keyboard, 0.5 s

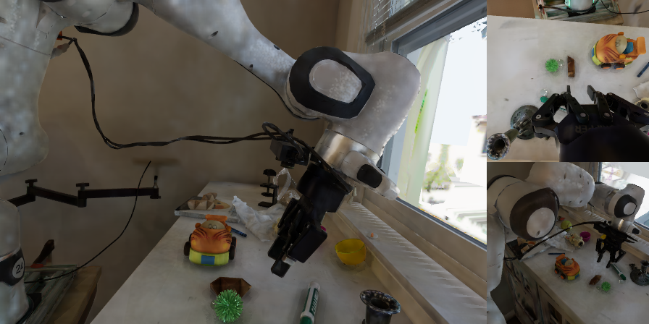R 72 213 415, -43 90 1, -1 -1 100, 47. Camera 266, 1 14 99, 100 -8 0

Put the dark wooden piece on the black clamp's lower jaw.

> a25 f19 s8 q1 x1
